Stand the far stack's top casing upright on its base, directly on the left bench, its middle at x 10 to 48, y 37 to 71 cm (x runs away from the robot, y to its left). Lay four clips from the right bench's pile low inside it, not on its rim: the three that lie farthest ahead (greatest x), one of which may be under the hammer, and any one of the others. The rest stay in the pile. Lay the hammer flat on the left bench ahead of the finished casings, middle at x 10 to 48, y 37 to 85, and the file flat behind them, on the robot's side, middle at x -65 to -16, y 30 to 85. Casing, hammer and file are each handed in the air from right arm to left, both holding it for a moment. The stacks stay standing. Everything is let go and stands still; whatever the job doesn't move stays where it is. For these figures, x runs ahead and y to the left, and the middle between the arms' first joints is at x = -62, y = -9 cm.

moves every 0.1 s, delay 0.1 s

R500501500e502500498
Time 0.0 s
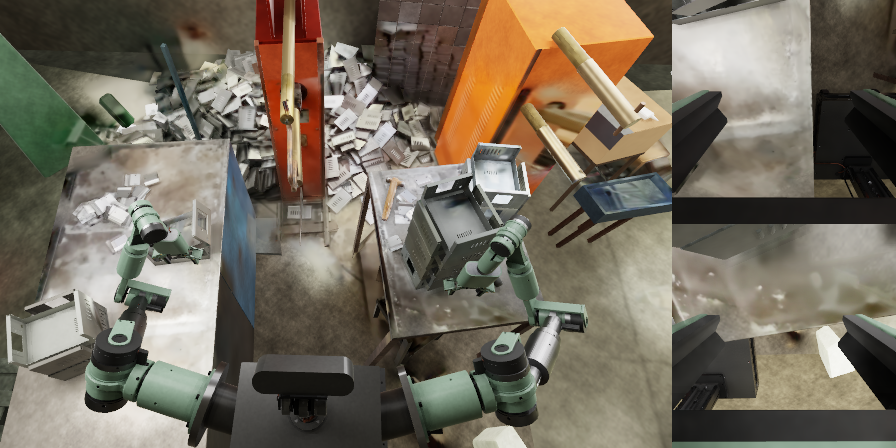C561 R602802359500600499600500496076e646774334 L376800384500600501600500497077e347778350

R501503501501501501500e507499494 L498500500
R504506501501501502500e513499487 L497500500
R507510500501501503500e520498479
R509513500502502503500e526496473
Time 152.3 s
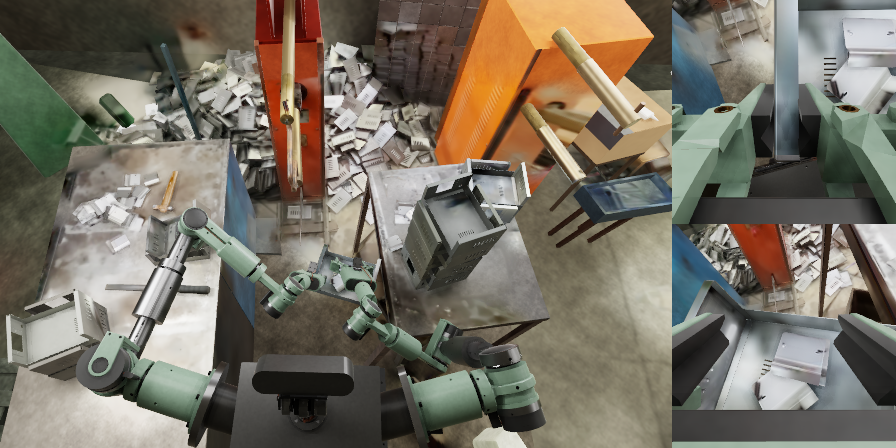C561 R512816395484569571597525497073e578806309 L483824383513589544596500471012e408722379

Re497501496
hold
hold
hold
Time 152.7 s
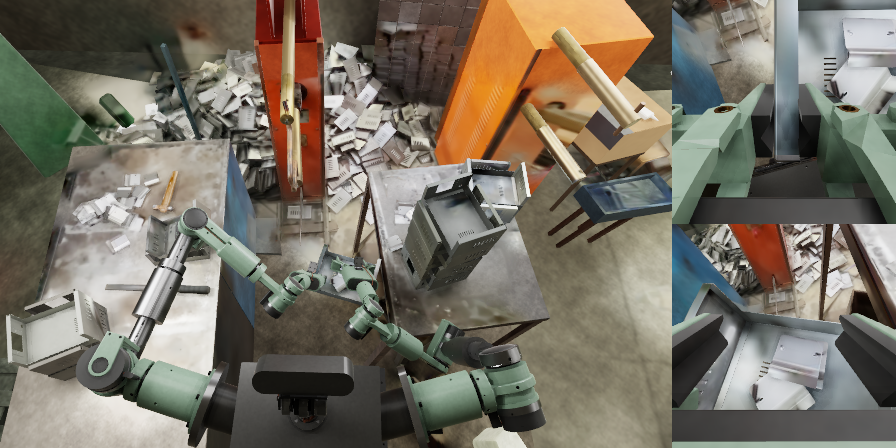C561 R512816395484568571597525498073e578806309 L483824383513589544596500471012e408722379

R502500506500502499500e497499503
R508501522501506498500e494496509
R516501542502510497500e490493517
R524501557503514496500e487490524
R531499566503517496500e484486529
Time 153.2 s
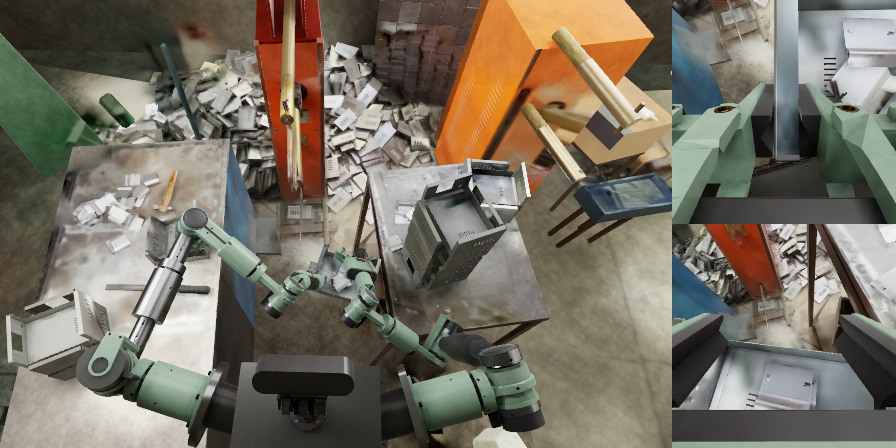C561 R518817407495568573597522487073e575804314 L483824383513589544596500471012e408722379

R537497569503519496500e481482532
R540495567502520496500e480480533
R540494560501518497500e481478532
R537494551501516498500e483479528
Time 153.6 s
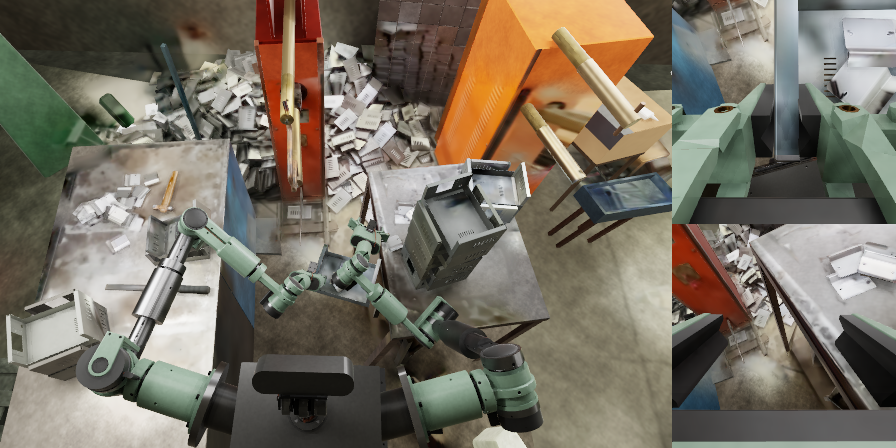C561 R535816435519565574591517462073e568797327 L483824383513589544596500471012e408722379

R532496540501514498500e486481523
R524497528500510499500e488484517
R514498516500506500500e493490510
R505499506e497496504
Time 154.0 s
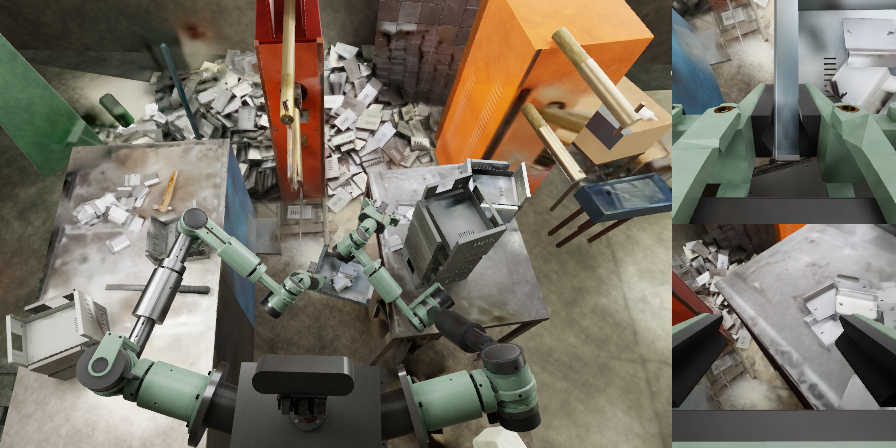C561 R547815449534564569583515446073e563790335 L483824383513589544596500471012e408722379

hold
hold
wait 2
R504501502499501499500e499498502
R516503509499505499500e496494506
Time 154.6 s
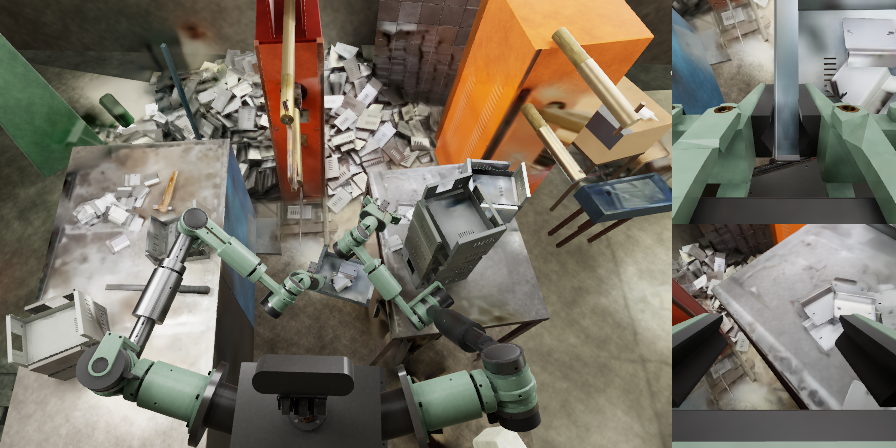C561 R548815450535564569582515445073e562789337 L483824383513589544596500471012e408722379

R531506516500511499500e493490509
R543510520499515498500e490486513
R548514519498516497500e488481516
R549518515497516497500e487479517
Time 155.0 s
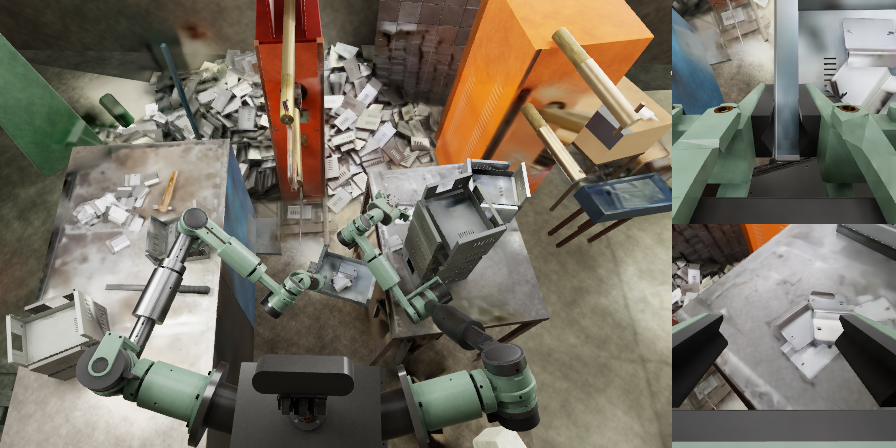C561 R563818456547564561572512431073e559785341 L483824383513589544596500471012e408722379

R545522509496515498500e487477518
R537524503495514499500e487476517
R527524498494511499500e488477516
R518522496495508500500e490480513
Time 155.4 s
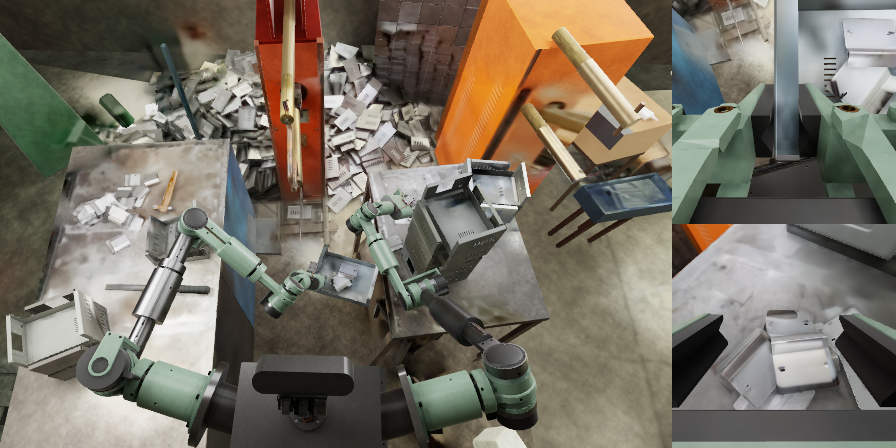C561 R581828459561566545555506417073e555776348 L483824383513589544596500471012e408722379

R511518495496505500500e493486509
R504511496497502500500e496491505
R501504499e498496502
hold
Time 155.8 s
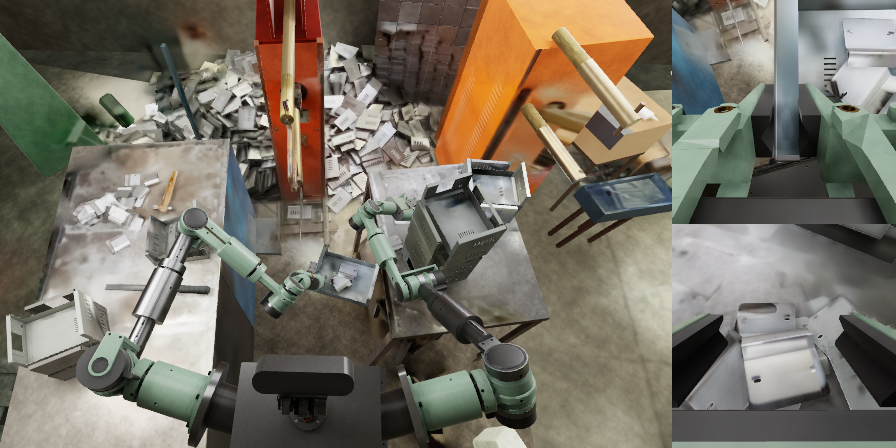C561 R585835457563568537550501413073e552771351 L483824383513589544596500471012e408722379

hold
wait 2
R502502502504500499500e504509495
R504508504511499498500e513525485
R502511502511498497500e515528483
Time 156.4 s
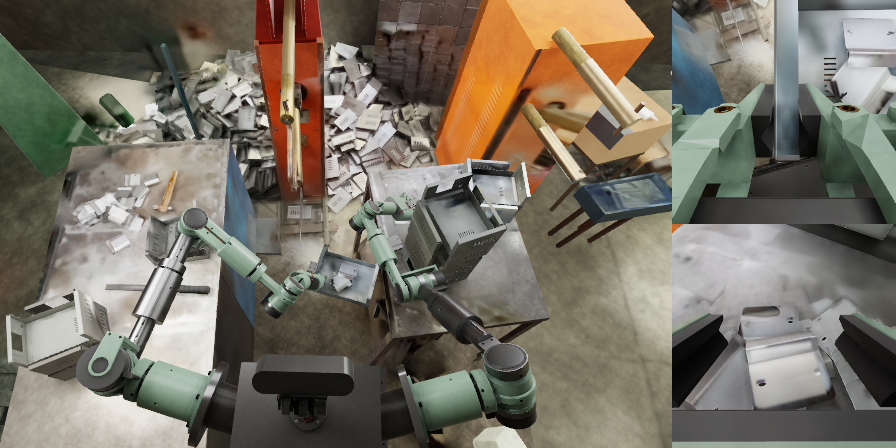C561 R585835458563566541550506413073e553772351 L483824383513589544596500471012e408722379

R501508499505498498500e509514491
hold
hold
hold
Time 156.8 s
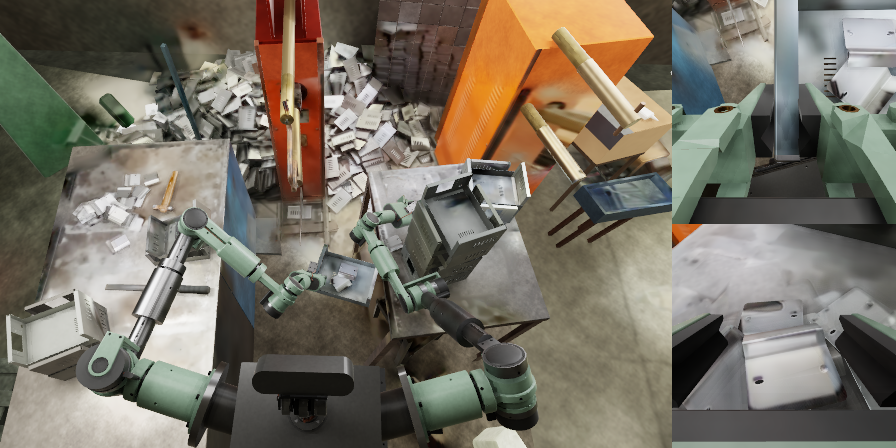C561 R585837458564562546551511415073e556779346 L483824383513589544596500471012e408722379

hold
R502501501
R504502501499501500500
R503504501
R501505501
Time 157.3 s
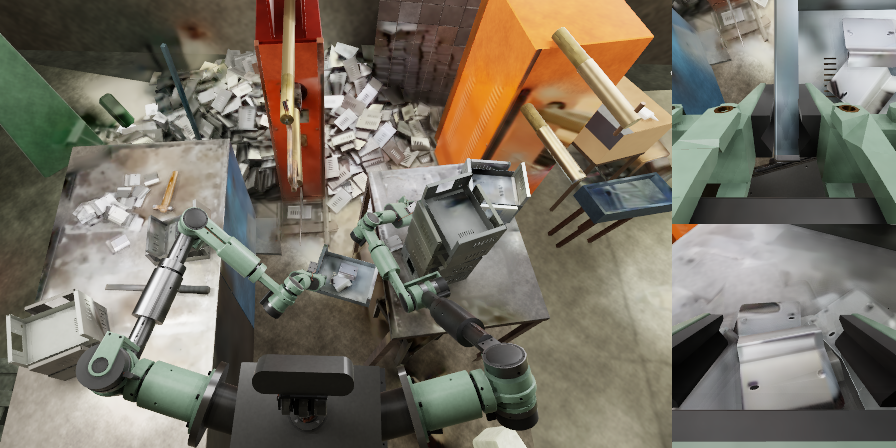C561 R586838458564561546551510415073e556778347 L483824383513589544596500471012e408722379

R500506500
R500506500
R500503500500500500495e507502502
R500500500500500500495e508502501
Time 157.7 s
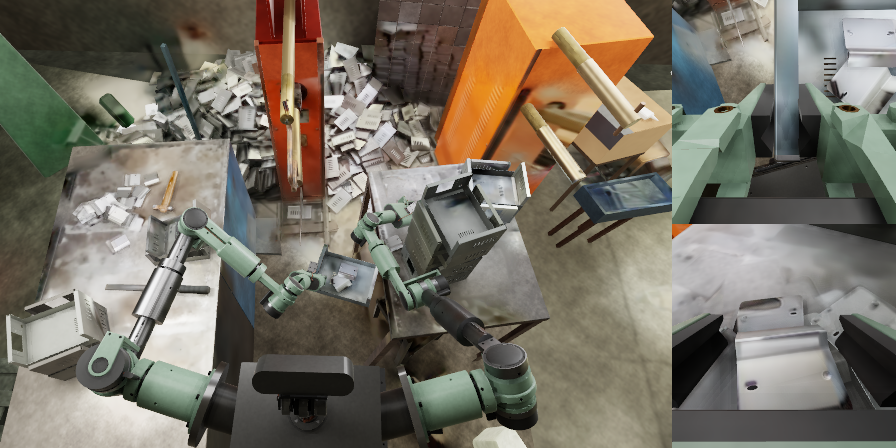C561 R586840459564561546551510415073e556777348 L483824383513589544596500471012e408722379

R501499500500500501495
R500499500500500500494
R500500499500500500494
R500500500500500500495
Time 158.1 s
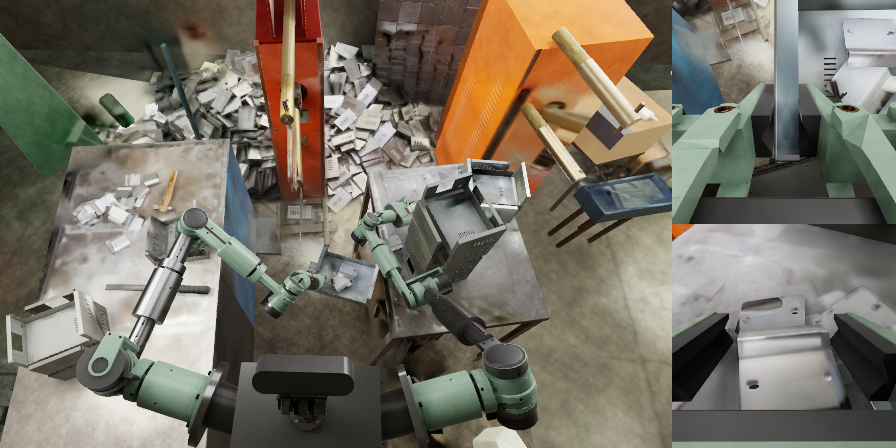C561 R586839459564561546551511415066e558777348 L483824383513589544596500471012e408722379

R500500500500500500494
R499500500500500500494
R500500500500500500495
R500500500500500500494
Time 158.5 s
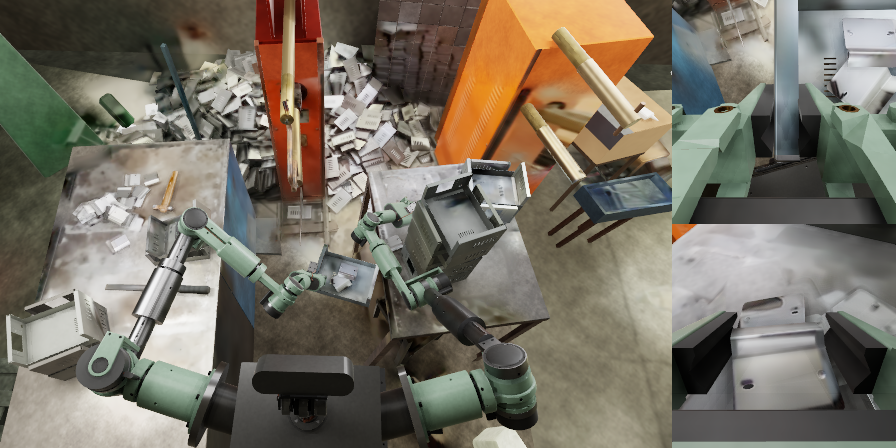C561 R586839459564561546551511415059e558777348 L483824383513589544596500471012e408722379

R500500500500500500495
R500500500500500500495
R500493500500500500507
R499485501
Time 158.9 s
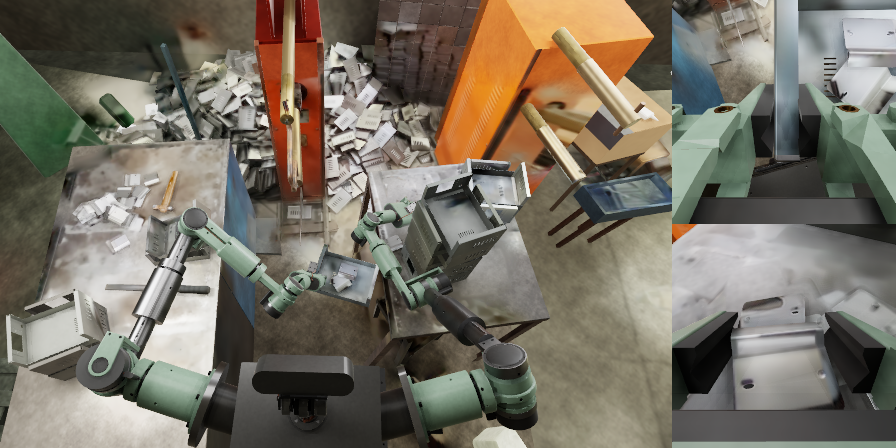C561 R585839459564561546551511415059e558777348 L483824383513589544596500471012e408722379

R498478502
R496474503
R497484502
R499495501e505499503
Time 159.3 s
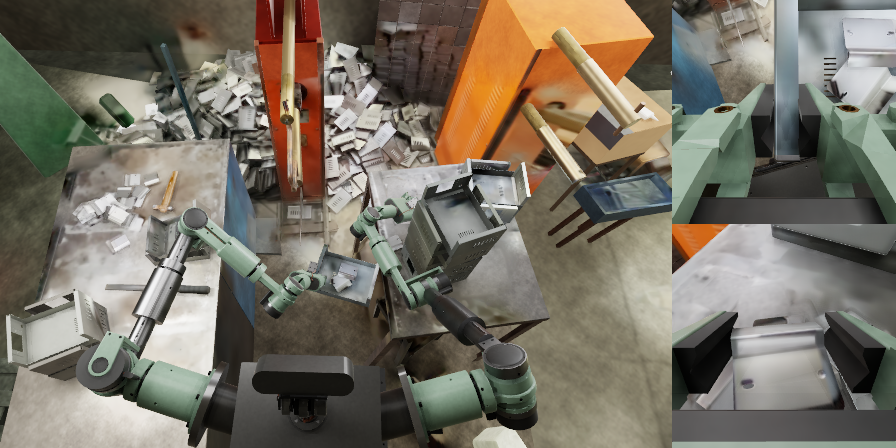C561 R585830460564561546551511415059e558777349 L483824383513589544596500471012e408722379

Re506500502
hold
hold
hold
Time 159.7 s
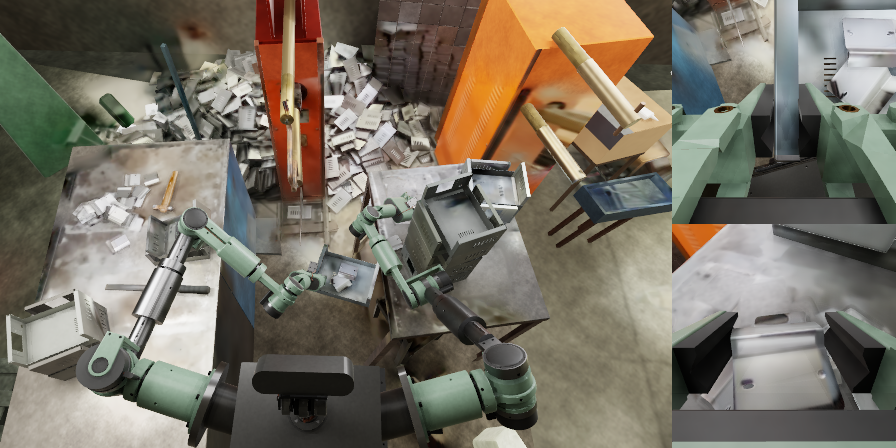C561 R584831459564562546551510415059e559777349 L483824383513589544596500471012e408722379

hold
hold
R498499500500499500500e501501499
R493497500499496500500e503505496
R485496499498492499500e505510492
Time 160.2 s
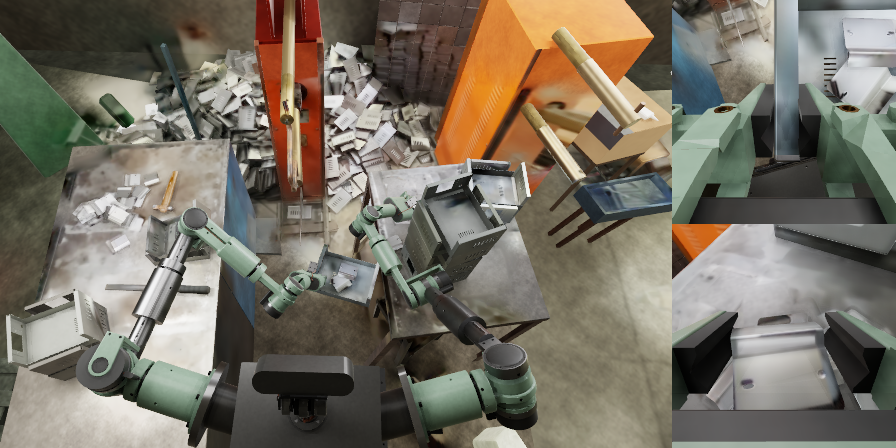C561 R583830459563562547552511415059e559778348 L483824383513589544596500471012e408722379

R478495495497488498500e507515488
R470494492496484498500e509519484
R461495487496481498500e510521481
R454495481495479498500e511522479
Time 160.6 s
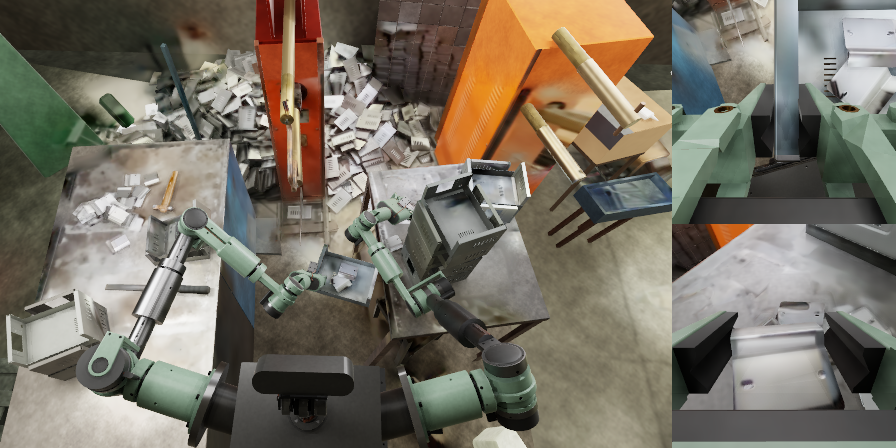C561 R573827458555563556569505427059e562784343 L483824383513589544596500471012e408722379

R449495475495476498500e512522478
R446495469495475498500e513522476
R446497463495474497500e512520476
R448497461496475498500e512518477
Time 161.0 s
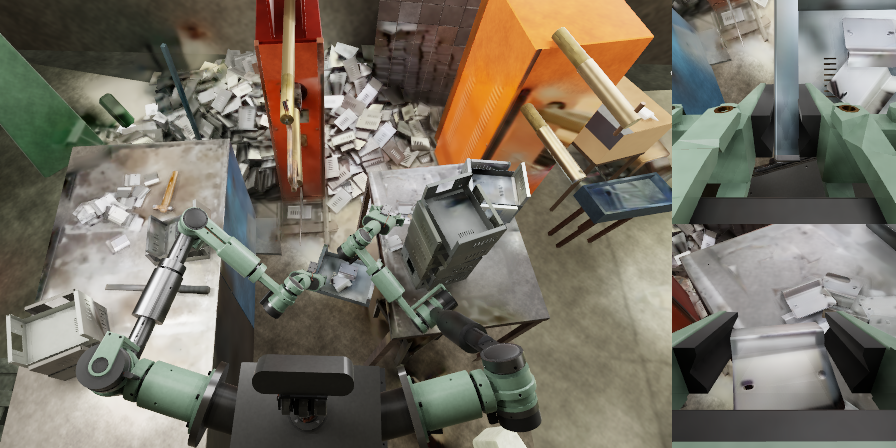C561 R551824448535565567590497456059e566792334 L483824383513589544596500471012e408722379

R454497460496477498500e510515479
R462497463497480498500e509512483
R471498471498486499500e507508487
R483499482499492500500e503505492
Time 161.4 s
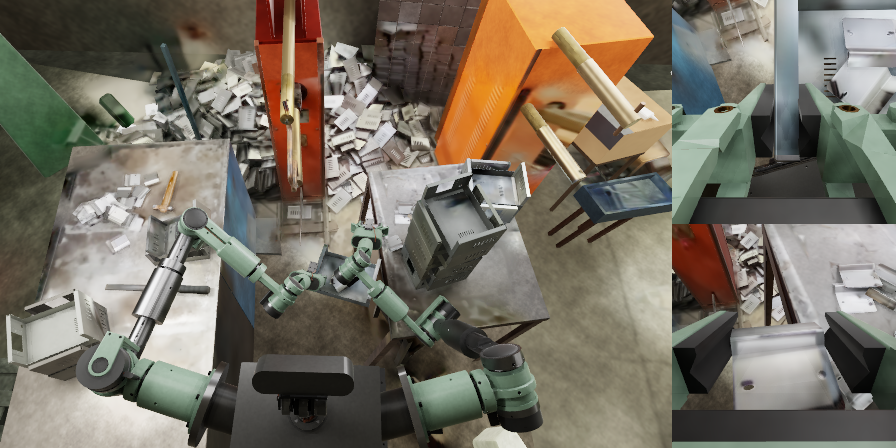C561 R532822433514568572599493487059e570798326 L483824383513589544596500471012e408722379

R494500493499497500500e502502497
hold
hold
hold
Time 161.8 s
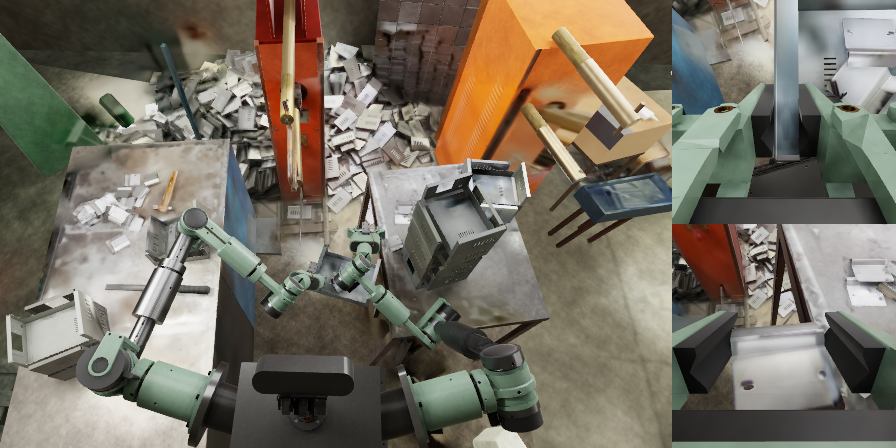C561 R530822430511569571599493491059e571799324 L483824383513589544596500471012e408722379

hold
R495500489500496499500e503503494
R482499463499488497500e507511481
R472497433498480495500e511516467
R470495416498476495500e513518459
R475494419498478497500e513516460
